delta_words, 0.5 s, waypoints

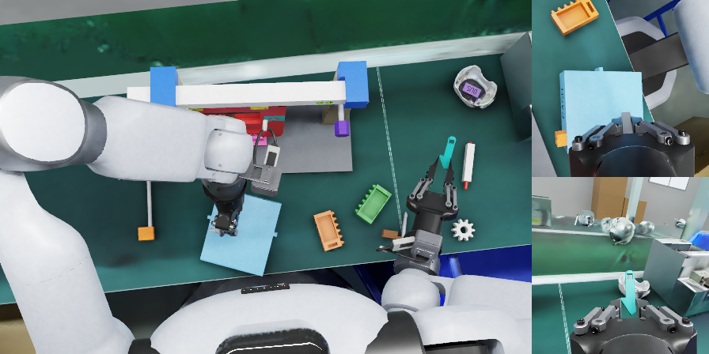R 337 1150 224, 35 34 87, 93 -20 -29, 21. L -63 1171 95, 1 94 -35, -22 -34 -92, 13. Camera 1273, 0 99 17, 100 0 0

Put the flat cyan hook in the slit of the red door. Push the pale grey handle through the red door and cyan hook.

R left 33 up 53 near 27 tipaway 15 ccw 18 tipright 20 close 21 L right 54 up 39 away 43 cw 29 tipright 11 close 13
